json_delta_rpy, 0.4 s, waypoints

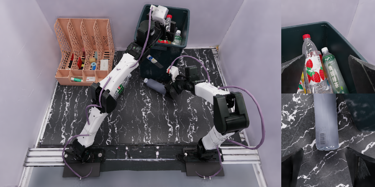R 366 -158 82, 44 63 -64, 82 -57 0, 82. L 536 -119 395, 81 -58 8, -59 -81 7, 88. Camera -178 13 947, 51 0 -86, 0 -100 0

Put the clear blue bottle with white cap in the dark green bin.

{"right": {"position": {"x": 25.9, "y": 33.1, "z": -56.2}, "rotation": {"roll": 0.0, "pitch": 0.6, "yaw": 1.8}}, "left": {"position": {"x": -62.1, "y": 111.0, "z": -7.4}, "rotation": {"roll": 19.4, "pitch": 14.4, "yaw": 6.3}}}
